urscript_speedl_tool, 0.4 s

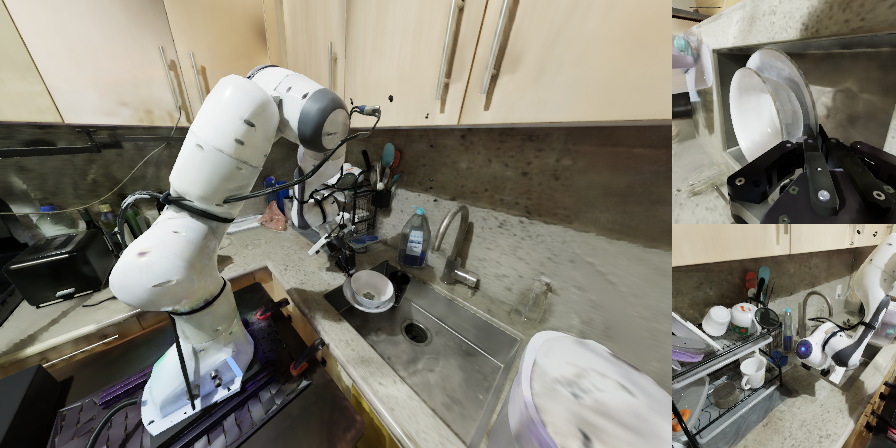R 68 497 593, 44 68 -59, -44 73 52, 7. Camera 561, 0 42 91, 100 -1 0

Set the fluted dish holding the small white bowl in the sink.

speedl(in_tool([-0.026, -0.058, 0.102, 0.00, 0.06, 0.04]), a=5)
rq_move(255)
